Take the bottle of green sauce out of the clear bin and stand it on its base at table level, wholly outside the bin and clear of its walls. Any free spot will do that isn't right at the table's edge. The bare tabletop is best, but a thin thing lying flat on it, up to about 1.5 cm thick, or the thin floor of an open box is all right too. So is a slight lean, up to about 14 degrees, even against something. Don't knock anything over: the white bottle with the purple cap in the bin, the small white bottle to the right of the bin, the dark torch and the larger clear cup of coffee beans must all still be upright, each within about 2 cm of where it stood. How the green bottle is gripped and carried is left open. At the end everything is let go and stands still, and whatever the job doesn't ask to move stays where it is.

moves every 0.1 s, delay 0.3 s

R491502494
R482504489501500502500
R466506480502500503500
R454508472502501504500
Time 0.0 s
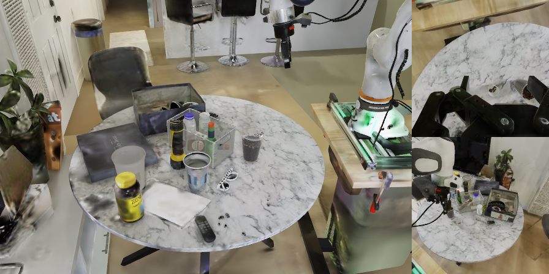C533 R585616555523596487473494404088e678510534

R440509464502502505500
R431511460503502505500
R426513458503502505500
R423514457503502505500
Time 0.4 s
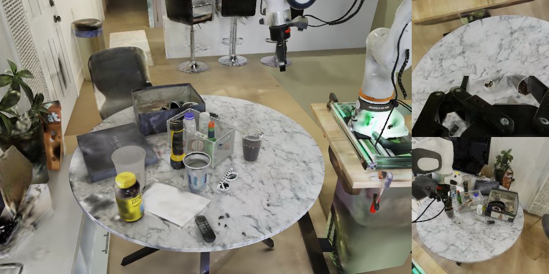C533 R578618550520597489475495403088e674509534

R422514457502502505500
R422514457502503505500
R421515457502503505500
R421516457502503505500
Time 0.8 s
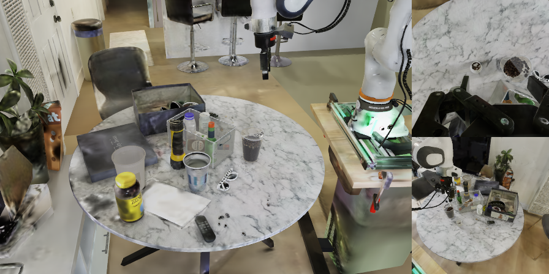C533 R559621538513599494475497403088e660509534

R421519458503502505500
R422522459504502505500
R425526463505501505500
R428530465505501505500
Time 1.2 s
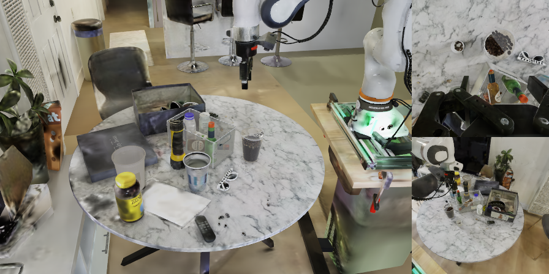C533 R538626525507600495474497403088e644512532

R438533472504501504500
R447535478503501503500
R462532487502501502500
R472528493
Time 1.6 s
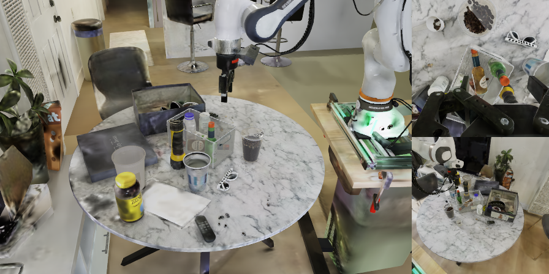C533 R520633513502600498474499403088e628519529

R481517498
R487507499
R490501500
R492498500
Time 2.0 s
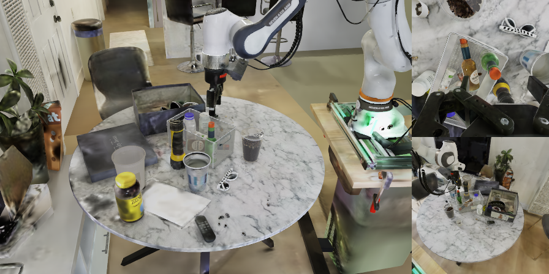C533 R511643508501600499474499403088e617526527

R493498500
R494499500
R495500500
R496501500
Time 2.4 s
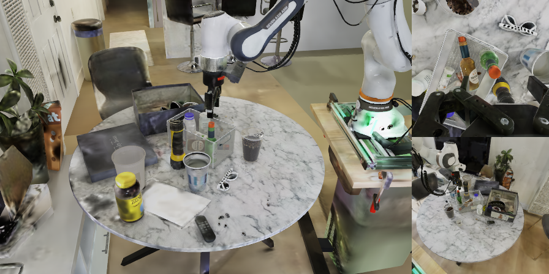C533 R509644508501600499474499403088e615527527

R498501500
hold
hold
hold
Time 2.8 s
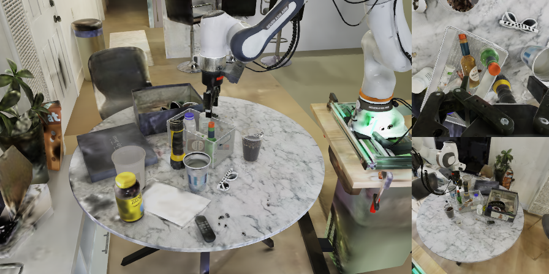C533 R508644508500600500473500404088e615527527

hold
R501510499
R501519499
R501534499
R501545499
R502546500
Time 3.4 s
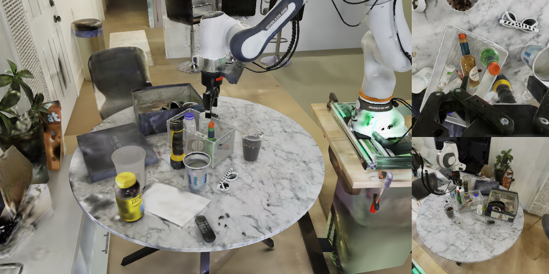C533 R508645508500600500473500404088e614528527

R502543500
R503532501
R503522501
R502511502
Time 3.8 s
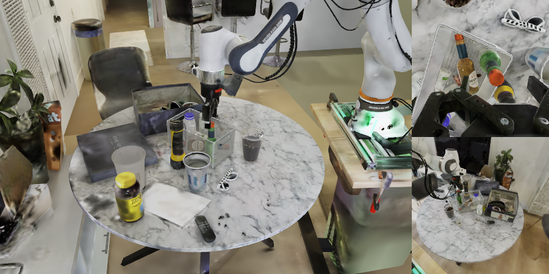C533 R507656508500600500474500404088e610532526

R502503502
R502499502
R502499503
R502499503501501500460
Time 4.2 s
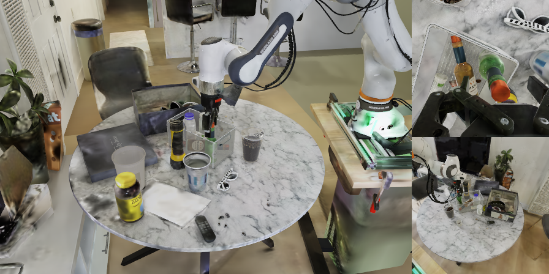C533 R507664507501600500474500404088e607536526

R502499503501501500460
R502499503501500500460
R502499502500500500460
R503499502500500500460
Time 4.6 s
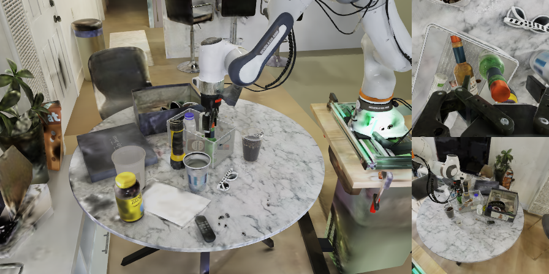C533 R507664507501600500473500404080e606536526

R503498501500500500460
R503498500500500500460
R503498500500500500464
R503498500500500500474
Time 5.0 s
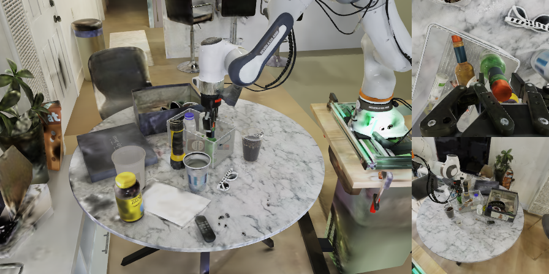C533 R507664508500600501473501404041e606536526

R503499500500500500475
R503499500500500500476
R502499500500500500476
R502499500
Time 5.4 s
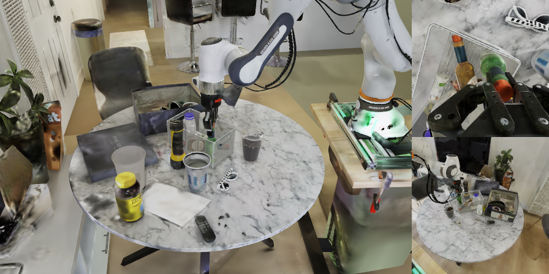C533 R507664508500600501473501404025e607536526

hold
hold
hold
R499492500
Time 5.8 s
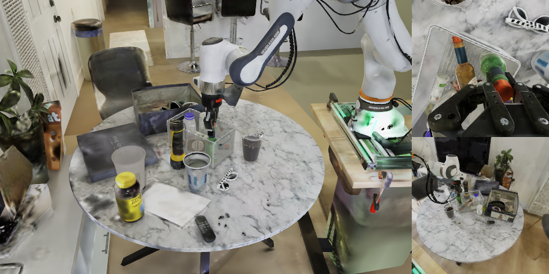C533 R508664508500600501473501404025e607535526

R499485500
R499472500
R499461500
R501451500
R502446500
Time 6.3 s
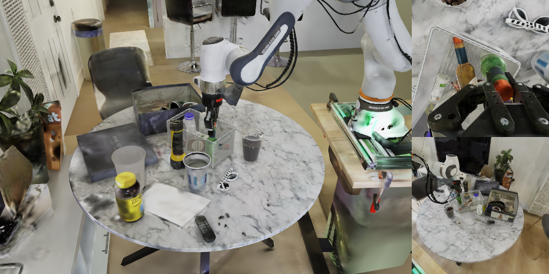C533 R508663508500600501473501404025e608534526

R503445499
R502446499
R502447498
R500447497
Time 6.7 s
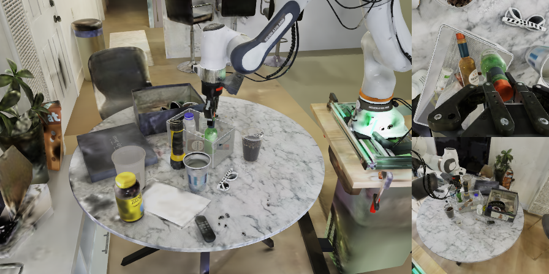C533 R507651508499600501473501404025e612530526

R499450496
R497453496
R497467495498500498490
R497480495498500498490
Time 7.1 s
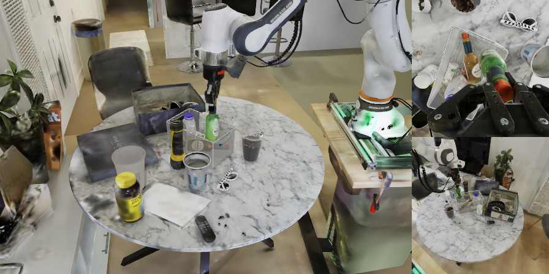C533 R508636509499600502473502404025e618525527

R497490494497500498490
R496495494497500498490
R496496494497500498490
R496496494497500498490
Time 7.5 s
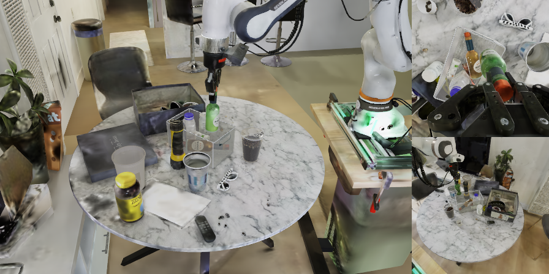C533 R509628509498600503473502404025e622522527

R495496495498499498490
R495497496
R495499497
R496502498
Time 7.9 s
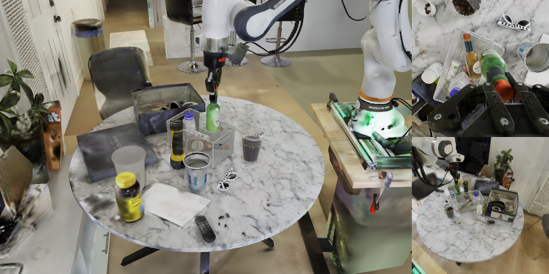C533 R509627509499600502472501404025e622523527

R497503499
R498503500
hold
hold
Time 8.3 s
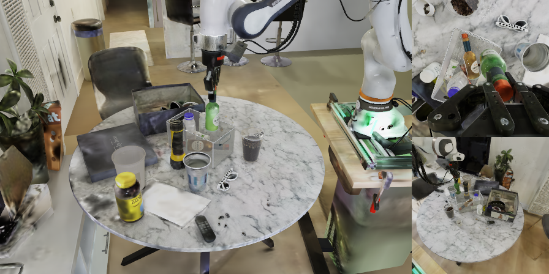C533 R508626508500600501473501404025e621523527

R501498501
R501498501
R502498501
R502499501
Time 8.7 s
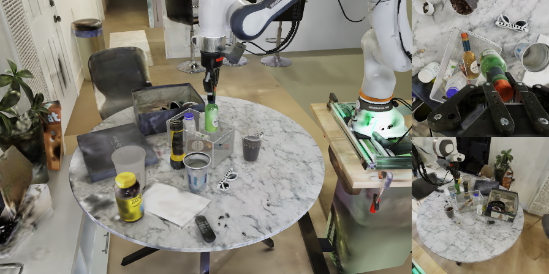C533 R507627508500600500473501404025e620524527

R502499501
R502499501
R502499501
R502499500
R502499500
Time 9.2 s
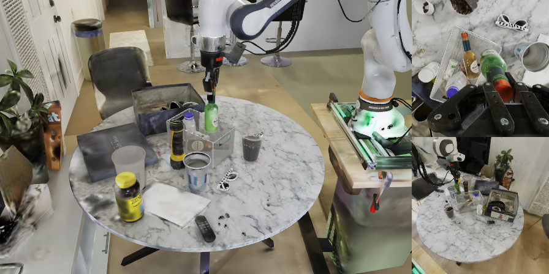C533 R507627508500600500473500404025e620524527

R502499500
R502499501
R502499501
R502499501
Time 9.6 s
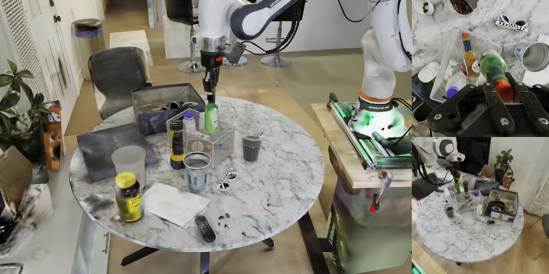C533 R507627508500600500473500404025e620524527

R502500501
hold
R502501501
hold
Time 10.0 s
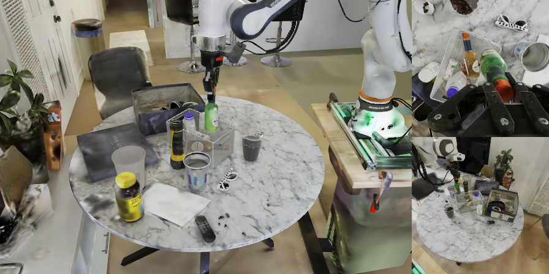C533 R507626508500600500473500404025e620524527

hold
hold
hold
hold
hold
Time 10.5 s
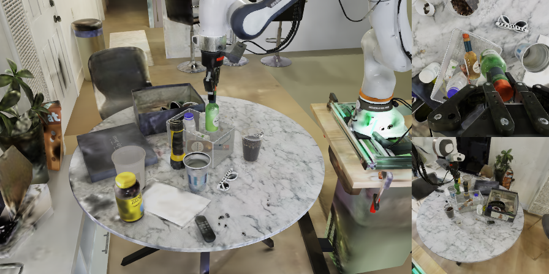C533 R508627508501600500473501404025e621523527

R507500494
R515500489
R526500480
R534499473
R544499466
R551499461500502502490
R556502459500503502490
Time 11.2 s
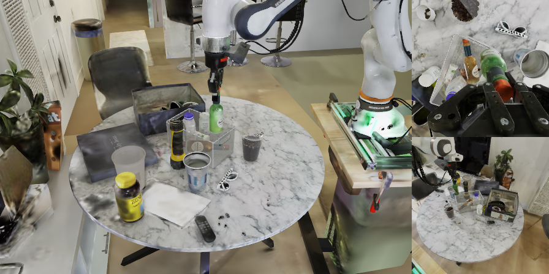C533 R513627505502600500475501403025e623522527

R559506458500503503490
R557518461500503503490
R553530464499503503490
R543545472499503503490
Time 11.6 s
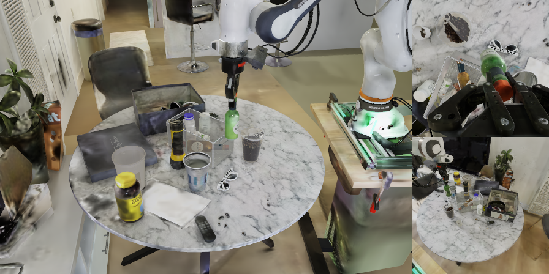C533 R527627494503600501476501403025e632517525

R533557478499503503490
R520561486499503502490
R509563490500503502490
R499558492500503502490
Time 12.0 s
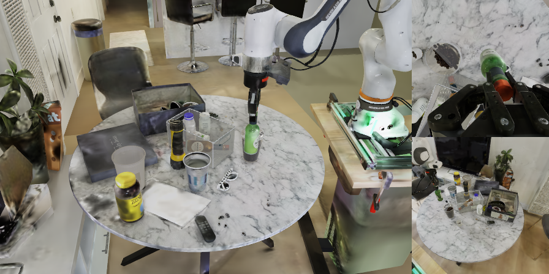C533 R543636483502600501476501403025e638514524

R493554493501502502490
R490545493501502502490
R489537494501502502490
R489526494500502503490
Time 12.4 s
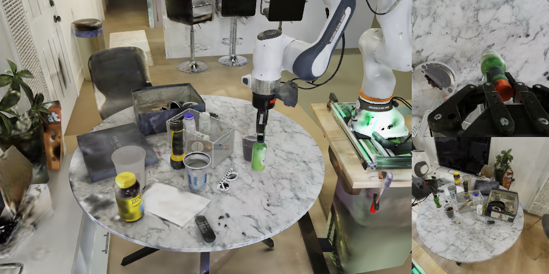C533 R550653481502600500475500403025e634517522

R489518494500502503490
R489511494501502503490
R490506495501501502490
R490504495
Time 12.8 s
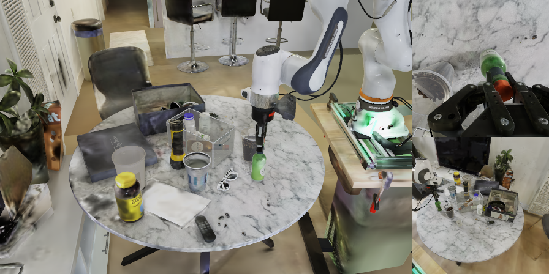C533 R550664481503600500474500403025e627520520

R489504495
R489504495
R489504495
R490504495
R493504496
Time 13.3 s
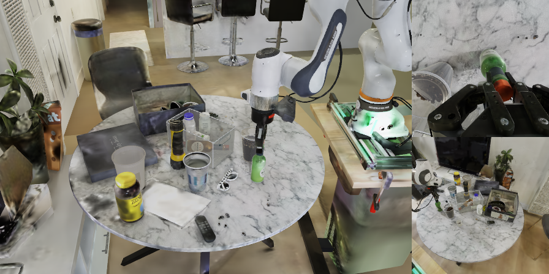C533 R550665481502600500474500403025e626521520

R495503497
R498502499
hold
hold
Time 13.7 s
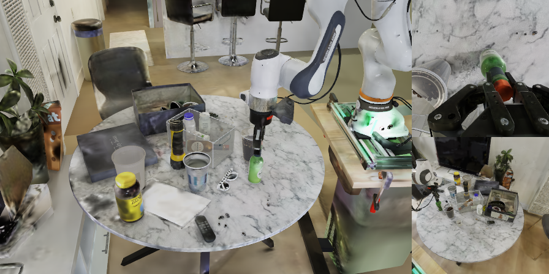C533 R548666480501600500474500404025e625522519

hold
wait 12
R502500501500500500540
R502499501500500500540
R502499501500500500540
